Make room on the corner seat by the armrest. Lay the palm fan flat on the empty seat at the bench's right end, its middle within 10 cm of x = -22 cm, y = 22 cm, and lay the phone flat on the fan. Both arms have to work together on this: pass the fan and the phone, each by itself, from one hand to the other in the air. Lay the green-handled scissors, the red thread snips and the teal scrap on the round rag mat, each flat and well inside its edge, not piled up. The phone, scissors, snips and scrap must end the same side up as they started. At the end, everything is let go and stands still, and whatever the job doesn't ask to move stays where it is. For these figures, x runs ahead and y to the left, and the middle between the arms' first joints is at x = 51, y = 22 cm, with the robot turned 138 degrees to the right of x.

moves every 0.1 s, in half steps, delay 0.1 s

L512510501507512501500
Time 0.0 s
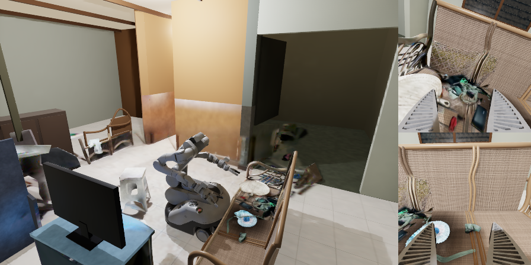C518 R546779636584537459456501410118e412731728 L607777753583535456466469411119e456732813

L521520501513524500500
L534526491518538500489e600560597
L543534491522548500489e634556620
L549536490528554497488
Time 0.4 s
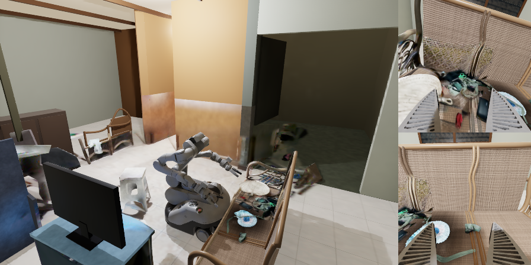C518 R546779636584537459456501410118e412731728 L611783755573542446450478416110e468738825

L550536492528554497494
L549538495529554499491
L549538499530552498494
L554540504530552498491
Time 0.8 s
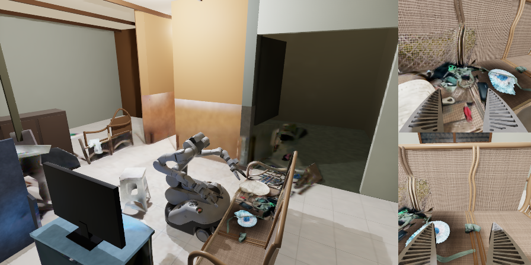C518 R546779636584537459456501410118e412731728 L619792754549554431422492438095e500741845

L554538504530554498495
L557540506530554498493
L560540507529552496500
L565536509530552493494
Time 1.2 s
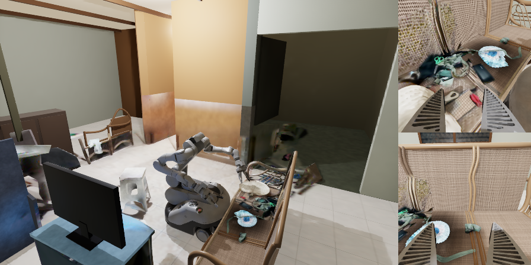C518 R546779636584537459456501410118e412731728 L627803754521568430404500471084e534730851

L568534510530552493500
L579528513529552492500
L590516512527550491500e640466414
L595512505524550490500e628492400
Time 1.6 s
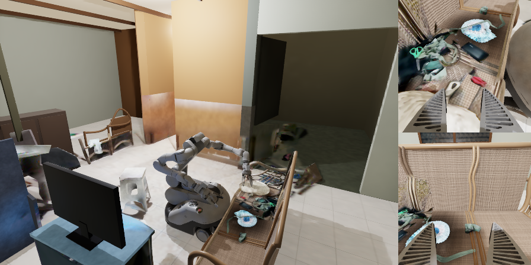C518 R546779636584537459456501410118e412731728 L633817757495582443400500508079e564720841

L597514500524554490500e636474380
L585506490520546492500e623454385
L582496494517538489500e606442391
L571476495508524489500e567454429
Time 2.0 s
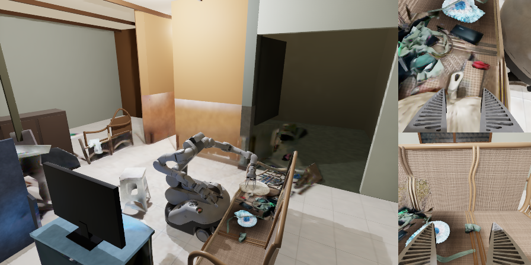C518 R546779636584537459456501410118e412731728 L640826759481589459407497536079e583717825

L555464489500510491500e530472466
L526476489
L504494495
hold
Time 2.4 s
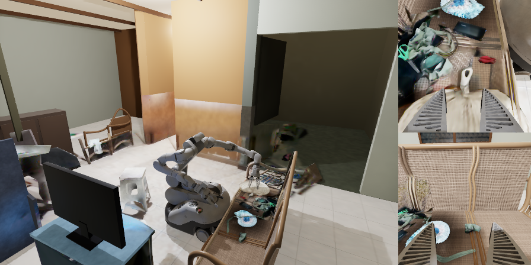C518 R546779636584537459456501410118e412731728 L649823758482591462409500542079e590712817

hold
hold
L492522488500502500484
L486544478500506500484
L485552479500506500487
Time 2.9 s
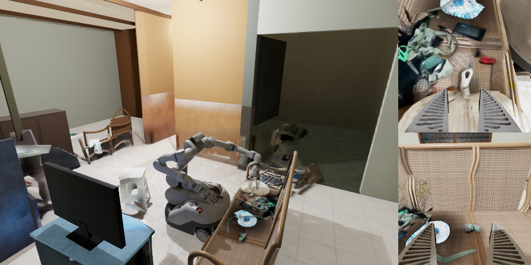C518 R546779636584537459456501410118e412731728 L648825756482590462410500543066e591713816

L488546481500504500495
L492538488502504499495e512504476
L494532492e512498476
L511516490
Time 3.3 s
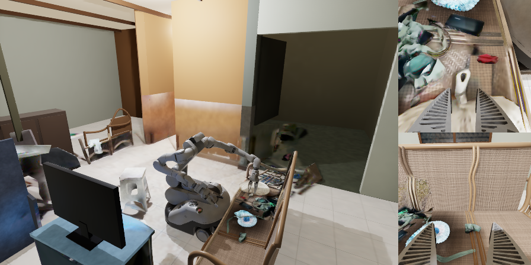C518 R546779636584537459456501410118e412731728 L644835754480591464411499546055e592717811

L507520492
L502516495
L500506500
L501502502500500500460
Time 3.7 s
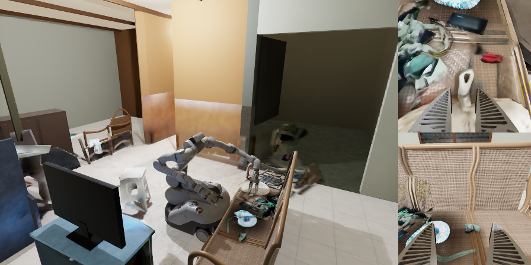C518 R546779636584537459456501410118e412731728 L645837752480591463411500546054e593717808

L501502502500500500460
L501502502500500500466
L500502500500500500474
L500502500500500500475
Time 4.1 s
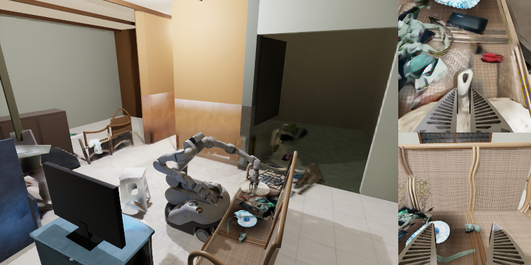C518 R546779636584537459456501410118e412731728 L646838752480591462411500546026e593717809

L500502500500500500475
hold
L499500503
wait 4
L497474495
L494448489
L487434475
L482434464
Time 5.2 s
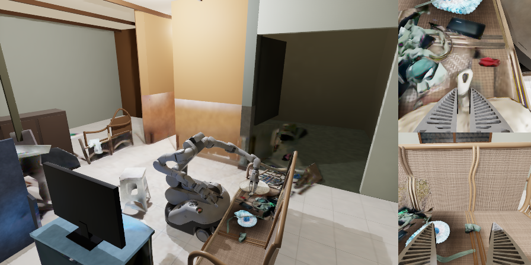C518 R546779636584537459456501410118e412731727 L644832751480591463412500547026e592715812

R508502498495488503491 L467442445496498497490
R519506497488476506491 L458450432495498498490e490466532
R530508502480462510479e478552405 L447456428494498497490e488468529
R539506507478452509484e479556380 L455446426492496493490
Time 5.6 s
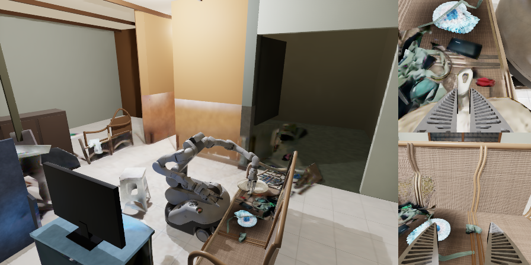C518 R548780635586538467467494406105e411735720 L636822739481590460411502546026e590709819

R548504518474448511481 L448442426490496494490
R549502524474448511489 L443442428488496495490
R551500534474448511486 L440442427485498492490
R552498540472448512492 L439444430484498490490
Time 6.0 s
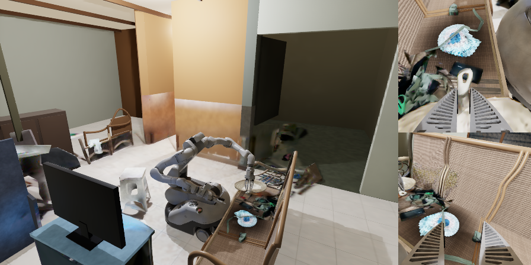C518 R556781640591542493503476403079e409745695 L625810722487587452411510544026e586704825

R553494549472448512490 L436448429482498491490
R556490556472448512494 L436450428481498490490
R559486566472448510494 L435454426480498488490
R561486574472448510500 L432456425477498487490e481512516
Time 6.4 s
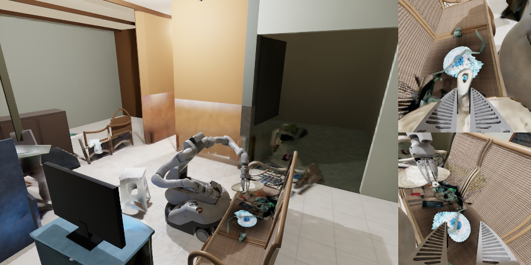C518 R567780652585550517539462416066e416749668 L613798706494580440412524540026e583701830

R559486580472452510500 L433458427477500487490e482520514
R559482575473454509500 L419480434480500492490
R546482558479464507500 L439480444483500493490
R538480530483476502500 L457480457487500493490
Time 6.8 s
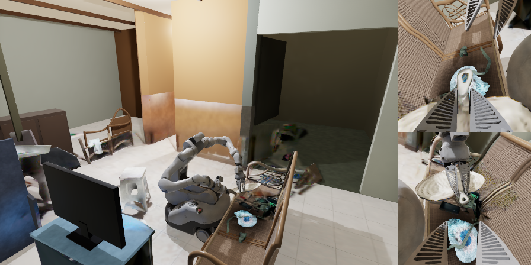C518 R577779669572560535567454441064e432747642 L601789691502569428414539535026e580703832

R521488514492490502500 L480490479494500497490
R512490496 L492498493
R503498496
hold
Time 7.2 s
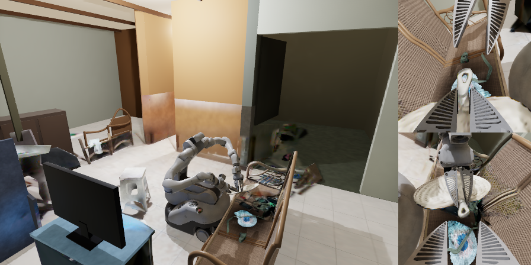C518 R581777672569563536571452449064e440744633 L597788687503566425415542533026e580705832

hold
R497502504
hold
R514510513
R529518526
R543512518498500496494
R548508514498500496494
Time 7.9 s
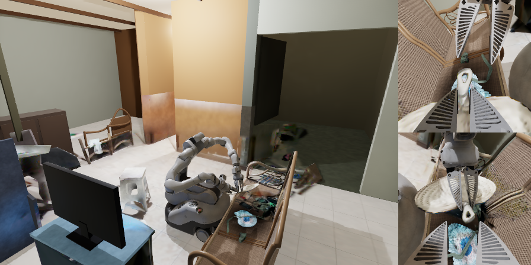C518 R583781677567564538573454449063e444744632 L597787687503566425415542533026e580705832

R541504506
R538498499495504496500
R531502500
R528504506
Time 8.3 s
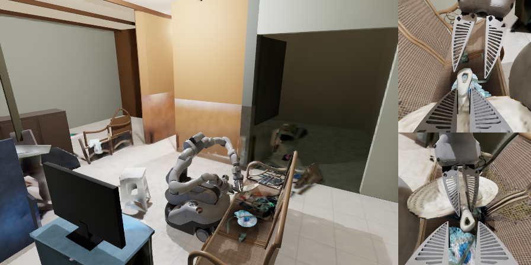C518 R589784680567564537572453449058e450746630 L597787687503566425415542533026e580705832

R521498501
R514494493
R507496492499500498460
R503500494500500500460
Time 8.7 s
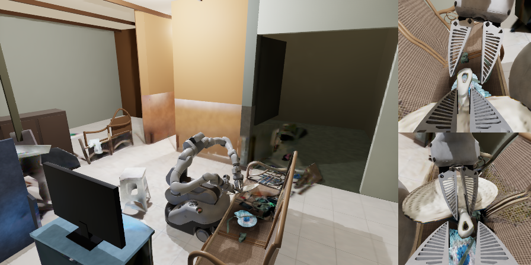C518 R592784681568563537572452449049e453748631 L597788687503566425415542533026e580705832

R502500495500500500461
R501500497500500500470
R499500498500500500471
R499500498500500500472
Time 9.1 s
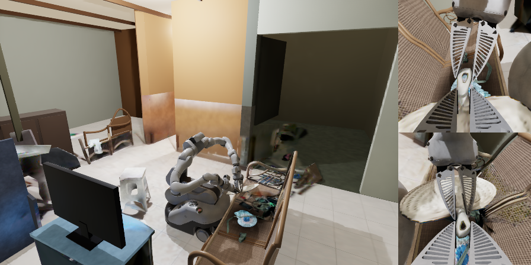C518 R592784681568563537572452450029e453748631 L597788687503566425415542533025e580705832

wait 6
L503498501500498500526
L503498501500498500526
L503500501500500500522
R503498496 L496500500
L496500500
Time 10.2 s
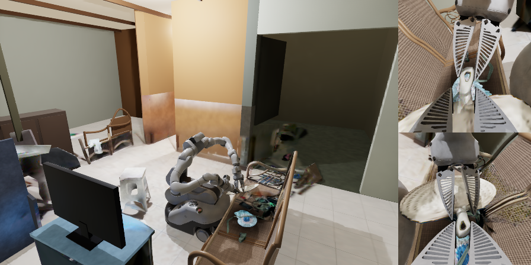C518 R592784681568563537572452450029e453748631 L598788687504566425415542532049e580705832

L496498500
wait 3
L497482520
L497462542
R483506480504510498490 L505456558499490503506
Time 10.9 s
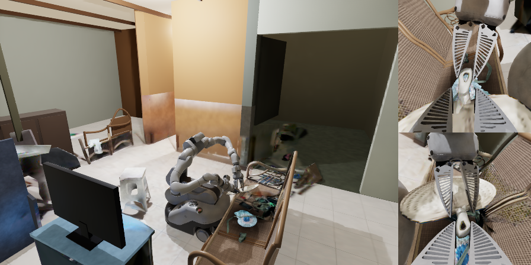C518 R592784680568563537572452450029e452748631 L597785689503566425415541533049e578702833

R465512459506518499490 L511458564498482505506
R436536450512526501490 L491498565500472518511e418522551
R421544439516532501490 L488516565501464524509e421556552
R408556440520534503490 L495524564499456528512e428580548
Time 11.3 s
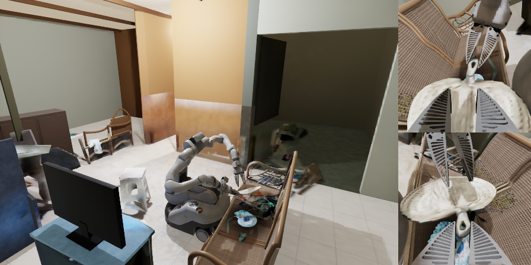C518 R587783668576558528560451437029e439746637 L601774693509563423414544525059e570699840

R406556436521536501490 L501532558499452528508e435594540
R411550429520536499490 L499544550499454528511e453592522
R414548425520538499490 L502526526497464520509
R419544418517538498490 L512518514497468515511
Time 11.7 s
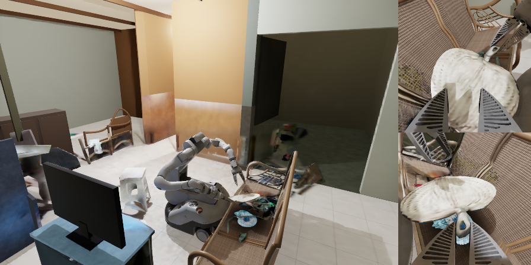C518 R571791652583554515542459419029e417745657 L602777702522563426405531498072e560714845

R422542414517538498490 L518520513496470513507
R427540412517540498490 L521528514495470512508e477572490
R429536411517540498490 L515540515495468512506e473572487
R431536410516540496490 L511552512496468513507
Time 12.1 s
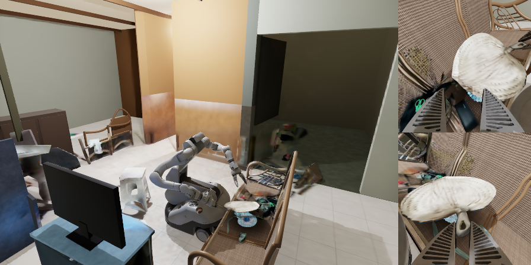C518 R557798634586551498517468407029e408744675 L606782704532563429405522476083e556727844

R432538407516540496490 L512562514496470513505
R435538405516540496490 L514568513496472513505
R439536403516540496490 L512572514497474513500
R442536401515540494490 L513570511497476511500e472534490
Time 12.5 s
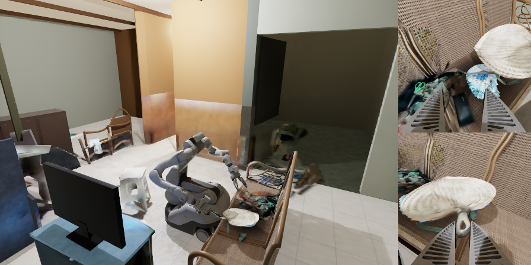C518 R544805616584550481490479403029e408745686 L608794707541564435411512457089e550739841

R444538401515540494490 L513570511496476509500e473528491
R444538401516540496490 L512572514497478508500
R446536400516540496490 L509572513497480508500
R451536410513536495490 L511570512497480508500
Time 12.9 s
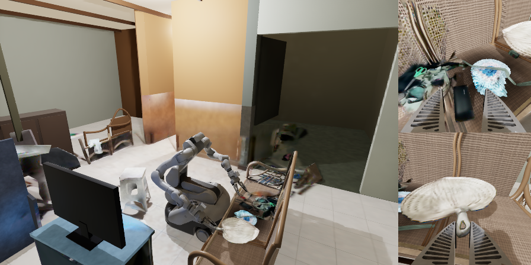C518 R532812596578550464463491408029e412750692 L611808709546565440418506443090e545746838

R456536419512534496490 L510572511497480508500
R467540436510524497490 L509564509497482506500
R477544451506516499490 L507556510498486505500
R484546465504508498490 L504534507500492504500
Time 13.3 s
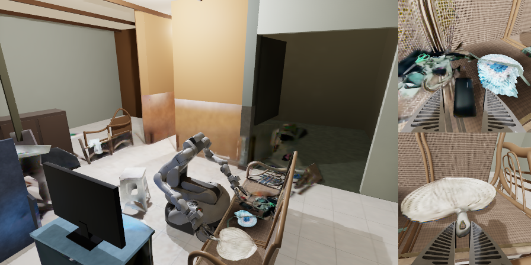C518 R524820581571552452445499417029e419756692 L613820710550566445426501433090e541751835

R492544475 L502512504
R498528492
R504508500
R506500503 L499504503
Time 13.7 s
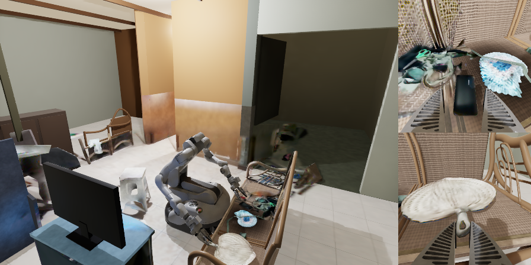C518 R521826576570552451442500418029e422758691 L613823711551567446427500431090e540753834

R505502504 L499504503
R505502504 L499504503
R505502504
R504502503
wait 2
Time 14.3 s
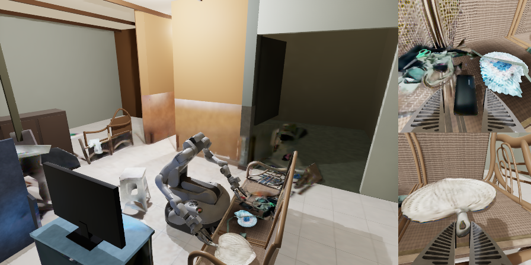C518 R522827576570552451443500418029e422759691 L613823711551567446427500431090e540753834

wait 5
R500518500 L504520491
R500534500 L511542483
R500532500 L520538478497498499500
R499524498 L521532480
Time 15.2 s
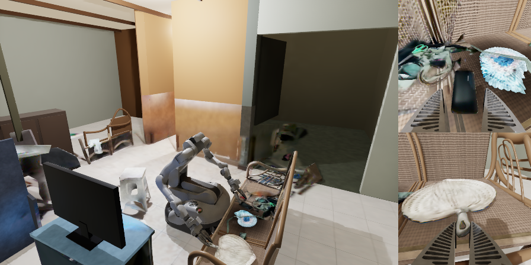C518 R522831576570552451443500418029e423760690 L613830709550568447427500431090e540754832

R500524500 L516524483
R498524501 L514518488
R498514501501502502521 L511516490
R498506501501502502521 L509518491
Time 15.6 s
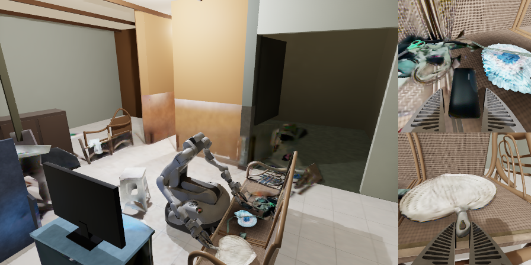C518 R522835576570552451443500418029e425761690 L615837707551568447428500431090e542756829

R498502501501502502519 L508508494
R500500500500500500505 L508496494
L500500500500500500500
L500500500
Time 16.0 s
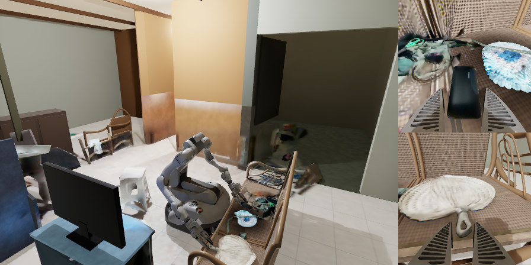C518 R522835576570552451442500418046e425761690 L615838707551568447428500431090e542757828

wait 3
R504502498 L504498498
R505504497 L504496495497498499500
R504506495 L506496495
R504508495 L508496494
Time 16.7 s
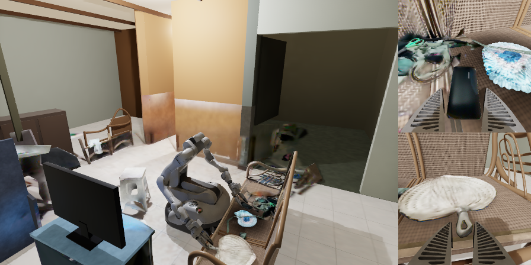C518 R523836576570552451443500418046e426761690 L615838707551568447428500431090e542757828

R504504498 L507496496
L505496497
R501500497500500500460 L504496498499500498460
R501500497500500500460 L504496498499500498460
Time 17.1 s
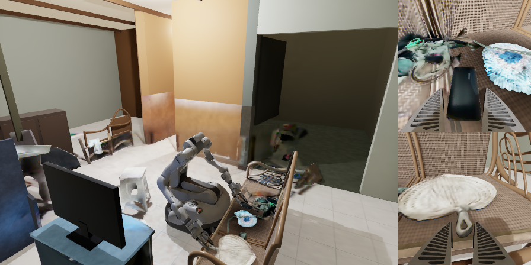C518 R523836576570552451442500418040e426762690 L616838707551567447428500430081e542757828

R500500500500500500467 L502496499499500498460
R500500500500500500469 L503496501499500498460
R500500500500502500469 L502496499500500500460
R500500500500502500470 L502496499500500500460
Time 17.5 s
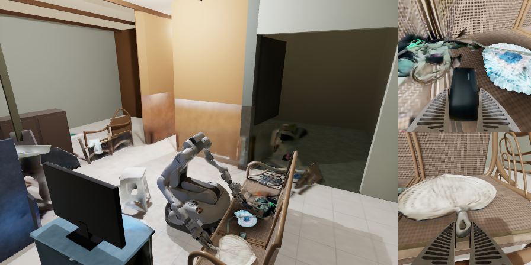C518 R523836576570552451442500418031e427762689 L616838707552567447428500430065e542757828

R494482489498500496490
R489466479495500494490
R476476463495500496490
R470498459
